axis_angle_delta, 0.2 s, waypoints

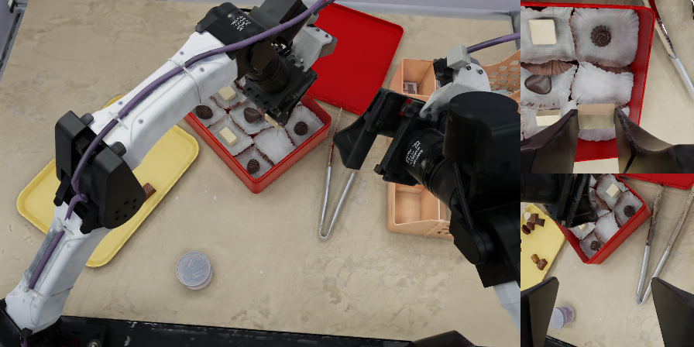R 282 -177 263, 76 34 -56, 8 -90 -43, 87. L 408 -51 110, 21 -35 -91, -67 -73 13, 35. Camera -3 -43 808, 38 2 -92, 7 -100 1

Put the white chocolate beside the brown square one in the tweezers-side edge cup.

right position: 0.0 0.0 0.0
left position: -0.5 -1.0 -0.9; rotation: -0.16 0.44 -0.88 3.3; gripper: 0.3
